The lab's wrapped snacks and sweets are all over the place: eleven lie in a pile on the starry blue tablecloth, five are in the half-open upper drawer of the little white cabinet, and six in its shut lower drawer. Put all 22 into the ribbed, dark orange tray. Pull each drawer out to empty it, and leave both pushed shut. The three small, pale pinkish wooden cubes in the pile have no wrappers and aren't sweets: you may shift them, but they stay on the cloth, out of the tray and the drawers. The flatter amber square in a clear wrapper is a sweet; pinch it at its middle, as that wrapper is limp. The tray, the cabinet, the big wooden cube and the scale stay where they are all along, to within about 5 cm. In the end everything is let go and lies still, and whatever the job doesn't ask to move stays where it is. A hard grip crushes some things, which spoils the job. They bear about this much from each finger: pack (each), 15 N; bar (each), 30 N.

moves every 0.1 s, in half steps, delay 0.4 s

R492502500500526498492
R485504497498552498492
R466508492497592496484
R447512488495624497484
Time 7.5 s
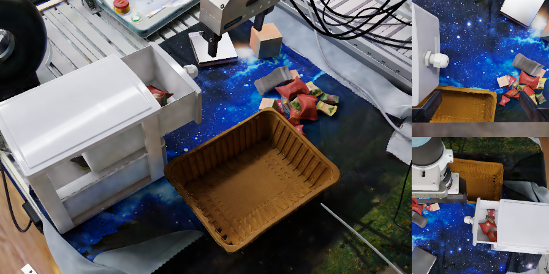C553 R515625404493600504425498434108

R432518485495648497484
R421522483493662497484
R426522484493666497484
R432520485491670498484
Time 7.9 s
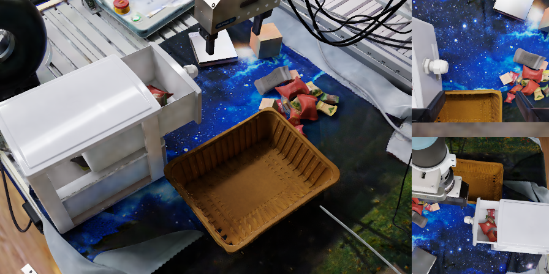C553 R513626403495600505414498450093

R436522486492670500484
R440524487492668502484
R445536488494636501486
R449546487494604503492
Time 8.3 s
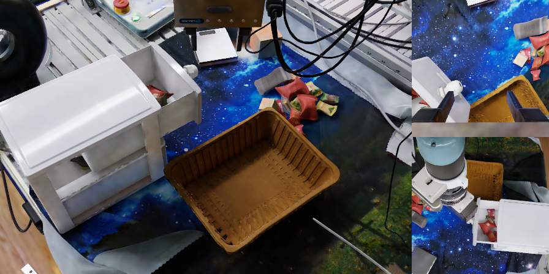C553 R506628402498600504400498500073

R459562490496568501500
R468574494498538500500
R483564495498520500500
R493548497500508500500
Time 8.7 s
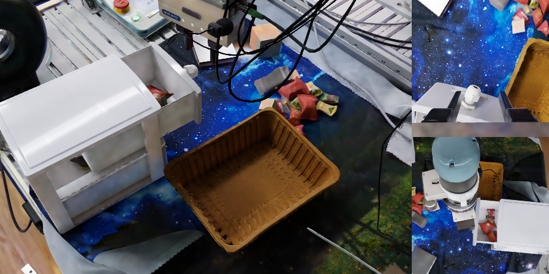C553 R498631400501600501425500566050

R498528498
R500516498
R500508500500500500492
R500504500500500500492
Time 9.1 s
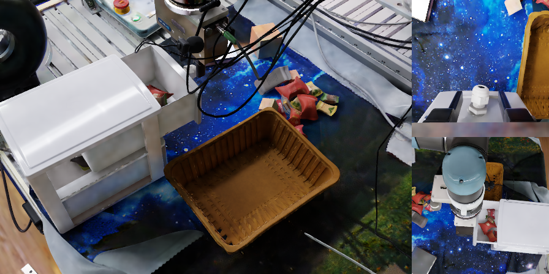C553 R495638400500600500441500580049

R500502500500500500484
R500502500500500500484
R500500500500500500484
R500500500500500500484
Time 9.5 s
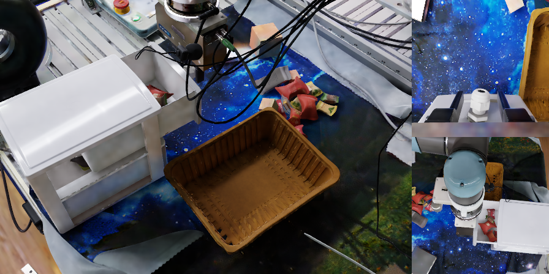C553 R495641399500600500441500581044

R500500500500500500484
R500500500500500500492
R500500500500500500492
R500500500500500500492
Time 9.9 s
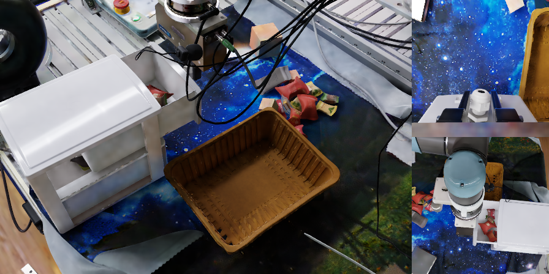C553 R495641399500600500441500581028

hold
hold
hold
R519500513
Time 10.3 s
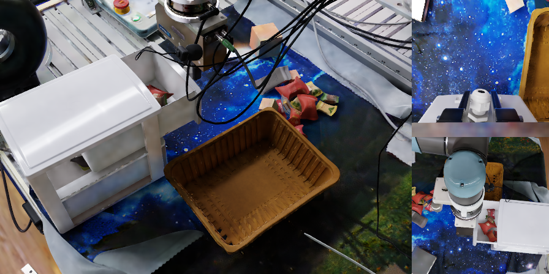C553 R495641399500600500441500581028

R538500527
R568500548
R592498566
R609498579
R618498585
R599498571
R578498556
R552498535
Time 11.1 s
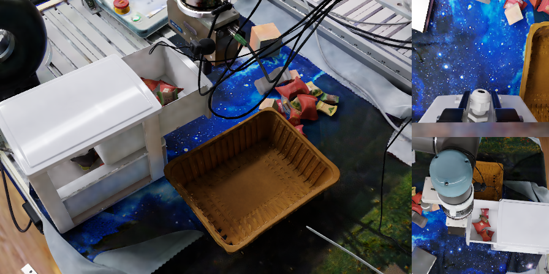C553 R501642404500600500441500581028

R530498521
R516496511
R509496504
R507496503
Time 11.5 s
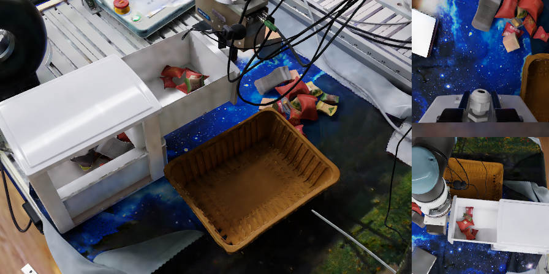C553 R513642413500600500441500581028

R504496501
hold
hold
hold
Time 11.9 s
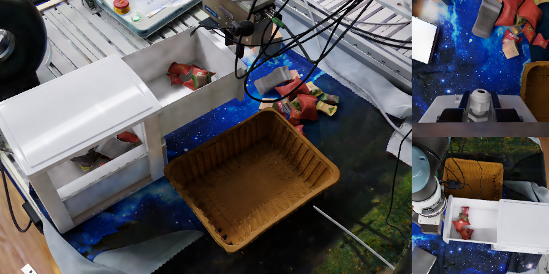C553 R515642415500600500441500581028

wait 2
R498500500500500500520
R498500500500500500520
R498500500500500500516
hold
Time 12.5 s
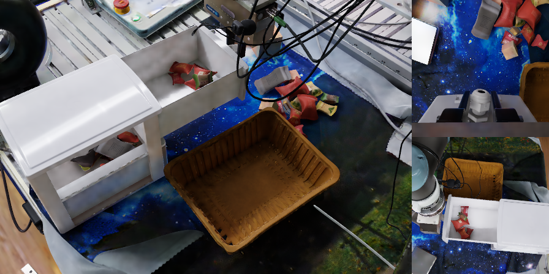C553 R516641415500600500441500581028

hold
hold
hold
hold
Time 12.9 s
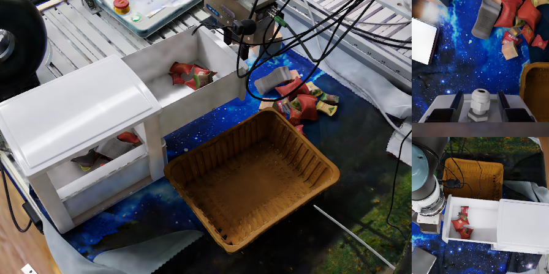C553 R516641415500600500441500581046

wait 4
R500470500500494500500
R500438500502488500500
R494416499504456497500
R487404496507426495500
R466418490511382492493
R446438486515348491493
R425456480517334493495
R410468477519328494500
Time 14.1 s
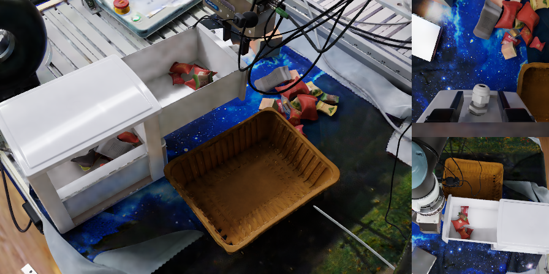C553 R516636415501600500436500577047

R406476475520330498500
R408486475521334502500
R420500477520336506500
R431510481518336509500
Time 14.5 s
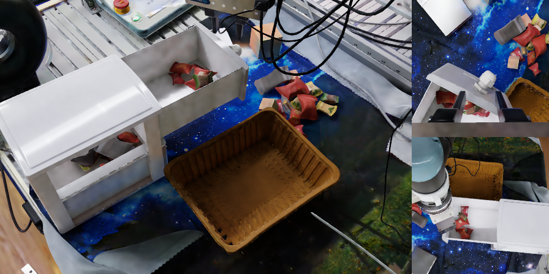C553 R510628414502600506405500531040

R446524484516340511500
R457534486515344513500
R472542491511374512500
R482544493508400511500
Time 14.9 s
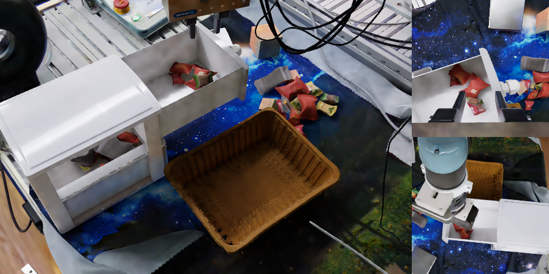C553 R500627411496599513405500470040

R491534498505436507500
R498524498503462506500
R500514500501480504500
R502508502500490502500
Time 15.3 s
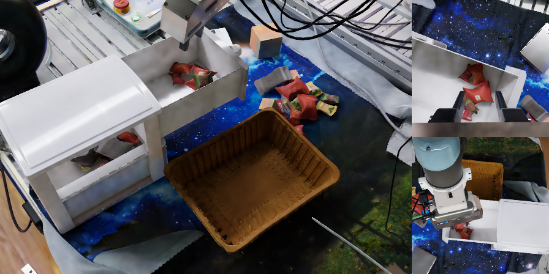C553 R494631409482598511448500414040

R502506502
hold
hold
hold
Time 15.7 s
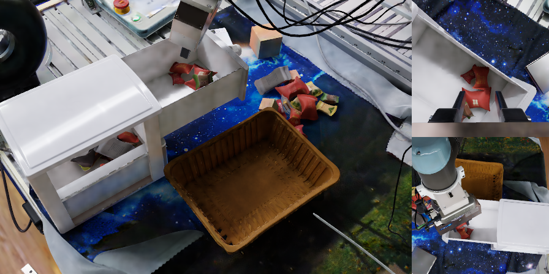C553 R493634409477597508467500406040

R494532501
R489562504
R485582505
R480592504
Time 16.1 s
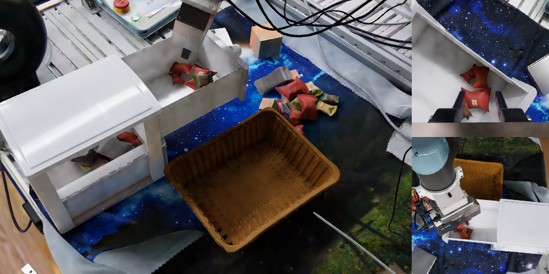C553 R493634409477597508469500405040

R484572503
R488548500
R492528500
R496512499
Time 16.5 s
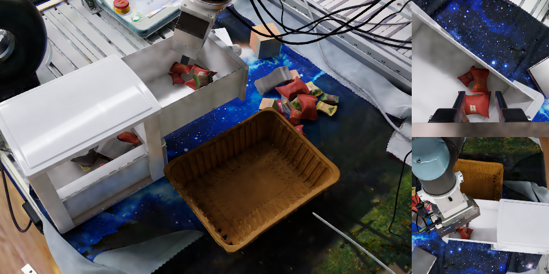C553 R492640410477597508469500405040

R498506498
hold
R500500498500500500494
R500500500500500500494
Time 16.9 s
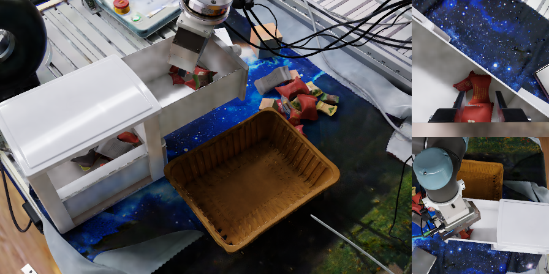C553 R491647410477597508469500405040

R500498500500500500488
R500498500500500500488
R500498500500500500488
R500498500500500500488
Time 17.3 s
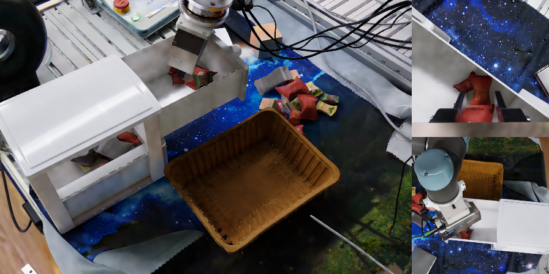C553 R490648410477597508469500405037

R500498500500500500488
R500498500500500500494
R500498500500500500494
R500498500500500500494
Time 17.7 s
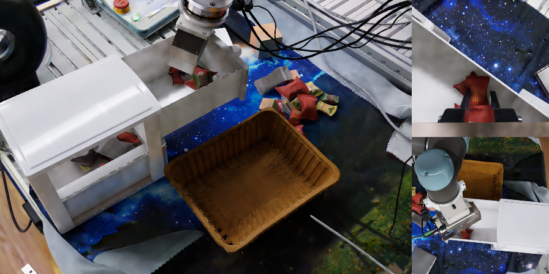C553 R490648410477597508469500405025

R500498500500500500504
R500500500
hold
R504470499
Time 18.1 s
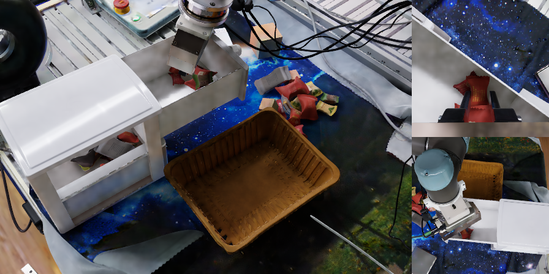C553 R491648410477597507469500405025

R510440498
R515404495500502498500
R519376494500504498500
R533354481499510494500
R547340469496514491500
R587366432496518489500
R623394401495522487500
R659442374495522487500
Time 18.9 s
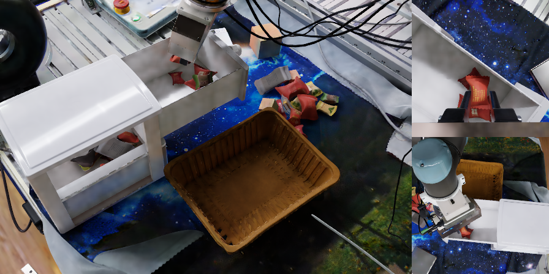C553 R492638409478597507468500405025

R680482355493524485500
R683518353493524485500
R678538356491524485500
R648586380491526483500
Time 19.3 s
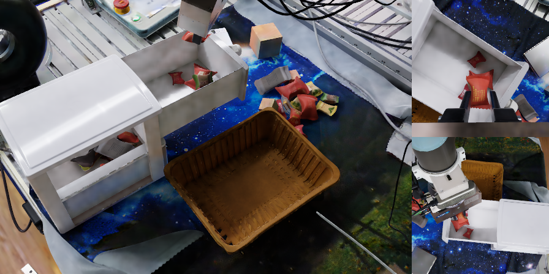C553 R501622402482598507462500408025

R621626401491526483500
R576678439491526485500
R539716468491524485500
R514730489492520489500
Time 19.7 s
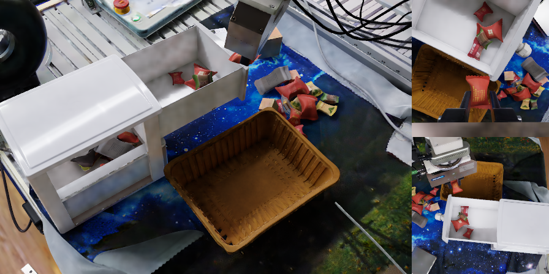C553 R522621385489599506453500412025

R500734498492518489500
R496712501495514493500
R498690498495510495500
R500640498497506496500
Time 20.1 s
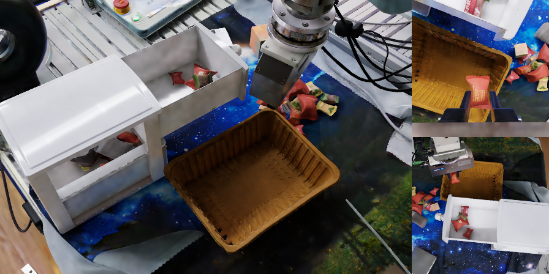C553 R532636377495600503445500417025

R501598496
R501560496
R501534496
R502520498
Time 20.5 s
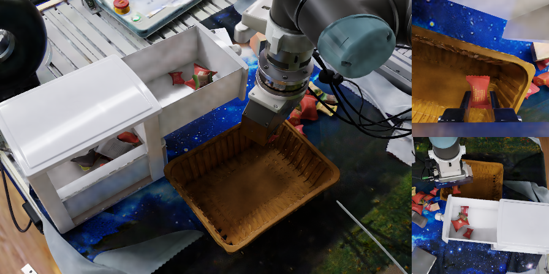C553 R532663377499600501439500421025

R500512498
R500506498500500500514
R500502500500500500512
R500500500500500500509
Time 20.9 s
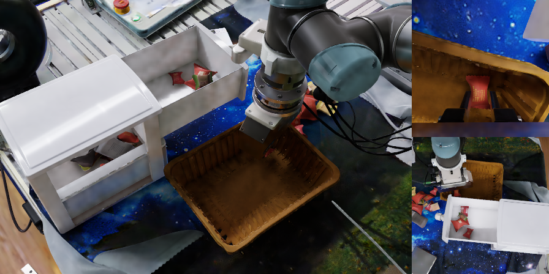C553 R532674377500600500438500422025

hold
hold
hold
hold
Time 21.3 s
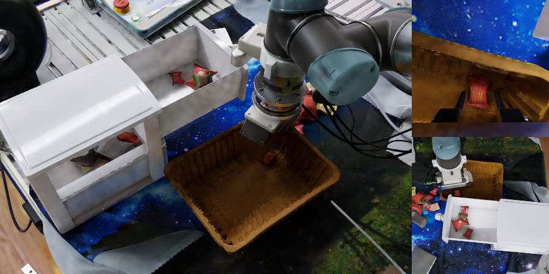C553 R532676377500600500438500422036

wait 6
R500462500
R500424500500502500500
R500368500503508504500
R500322500505512505500
R496288501508522509500
R494266501510530510500
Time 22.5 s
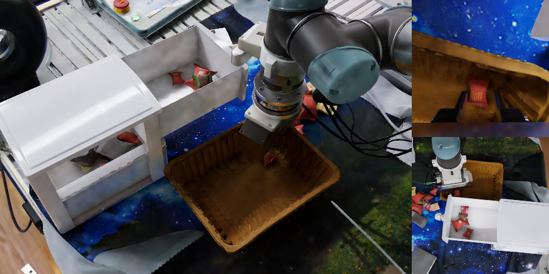C553 R532674377500600500438500422036

R472274514513538514500
R452288526515542515500
R403338555515546515500
R359386580517546515500
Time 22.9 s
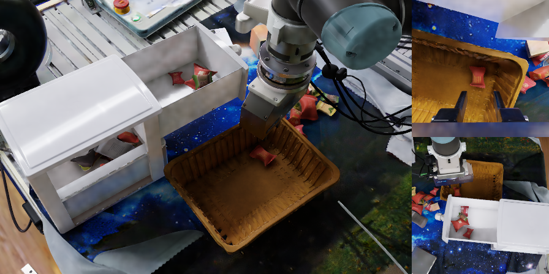C553 R532655377498600502434500425036

R322442604517544513500
R297486619516540511500
R295508621514536510500
R298520616512530508500
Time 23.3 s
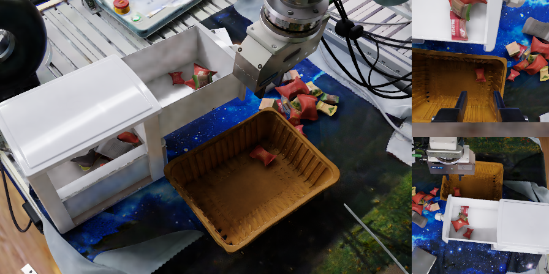C553 R526630381493599509423500437036

R339530592509526506500
R375536571509520504500
R424536541507514503500
R461536520504508501500
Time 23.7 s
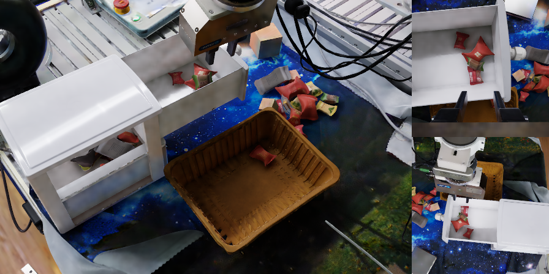C553 R507625392491598516414500450036

R483526507
R494520503
R498516498
R500512498
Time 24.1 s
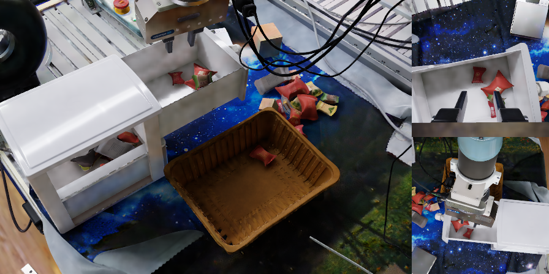C553 R488628404490597521409500459036

R500508498
R500508498
R500506500
R500506500
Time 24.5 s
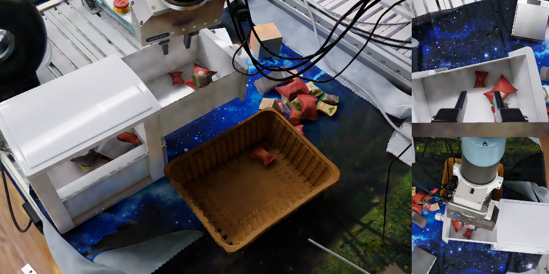C553 R487630404490597523408500460036

hold
hold
hold
hold
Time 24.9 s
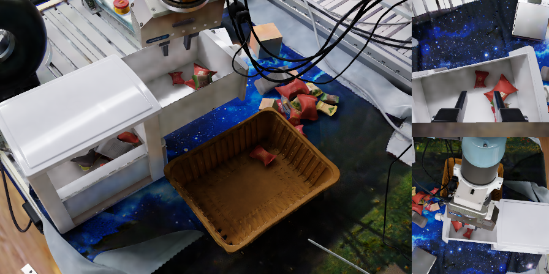C553 R487631404491597522408500460036

R498530502
R497564505
R496602509
R494630511
R494618513
R494598513
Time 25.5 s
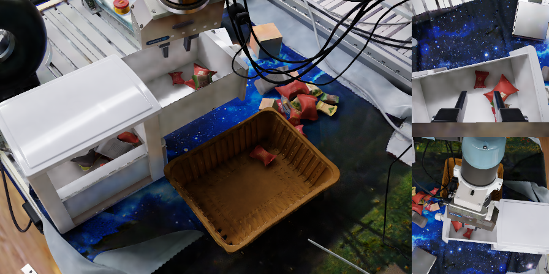C553 R487632404491597522408500460036

R496564511
R498538509
R499520506
R501508504
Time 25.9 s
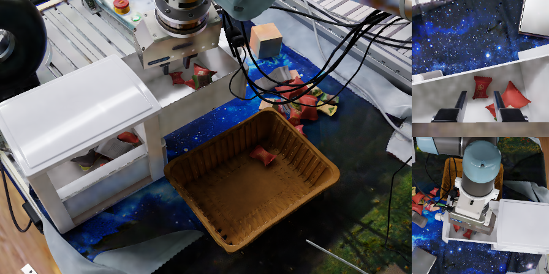C553 R486646405491597522408500460036

R500504502
hold
R502502500500500500494
R502500500500500500494
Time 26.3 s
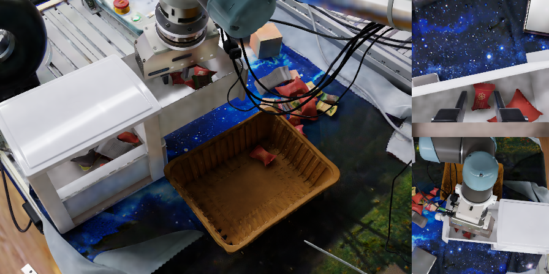C553 R486652406491597522408500460036

R502500500500500500488
R502498500500500500488
R502498500500500500488
R500498500500500500488
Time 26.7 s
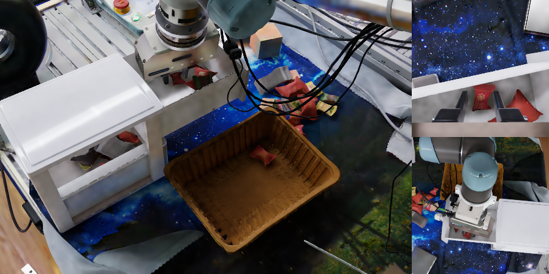C553 R485652407491597523408500460033

R500498500500500500488
R500498500500500500494
R500498500500500500494
R500498500500500500494
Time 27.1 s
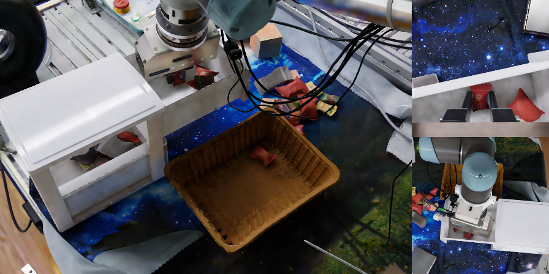C553 R486652407491597522408500460021

R500498500500500500504
hold
hold
hold
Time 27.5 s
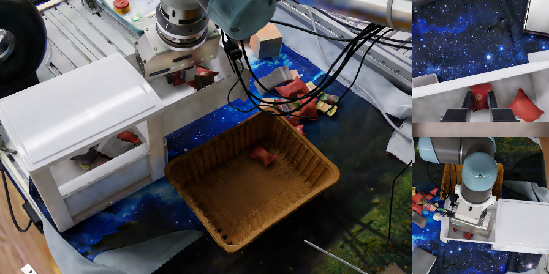C553 R486652407491597522408500460021

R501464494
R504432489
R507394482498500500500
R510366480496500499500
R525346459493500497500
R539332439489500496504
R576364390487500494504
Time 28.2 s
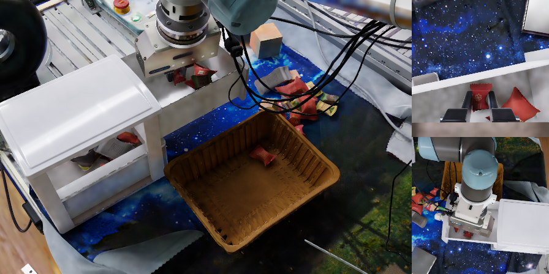C553 R486649406491597522408500460021

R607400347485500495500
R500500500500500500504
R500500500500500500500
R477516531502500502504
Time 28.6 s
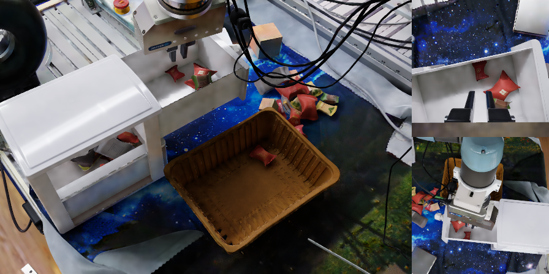C553 R489632402492598520408500460013

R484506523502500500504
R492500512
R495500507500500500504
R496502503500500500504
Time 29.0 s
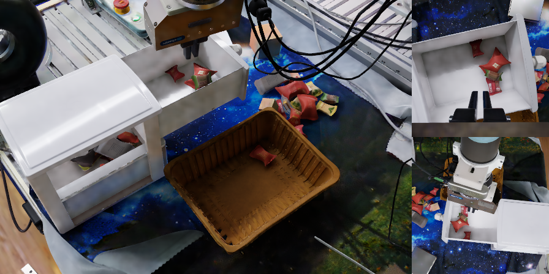C553 R494625394493598517408500460006

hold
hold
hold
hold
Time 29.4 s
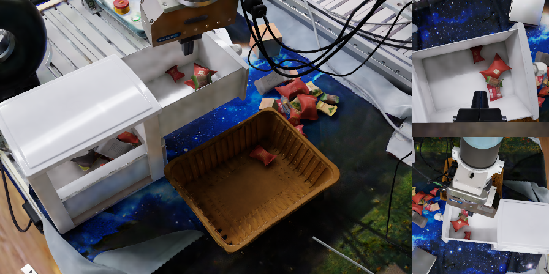C553 R493625396493598517408500460000

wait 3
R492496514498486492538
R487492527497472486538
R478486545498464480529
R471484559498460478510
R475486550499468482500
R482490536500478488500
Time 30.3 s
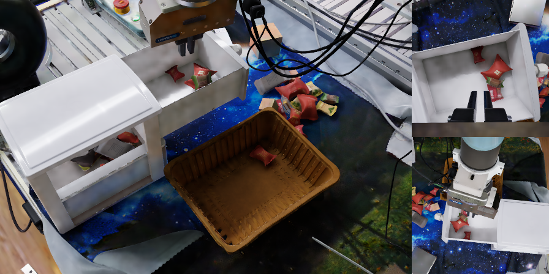C553 R492625397493598517409501459018

R492494520499488494500
R496498511499494496500
R499498504
hold
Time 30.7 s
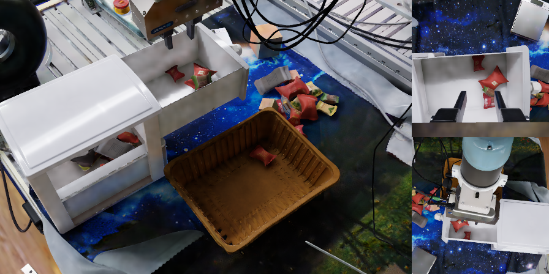C553 R489624403498599516416507446038

hold
hold
R494526509
R486554521
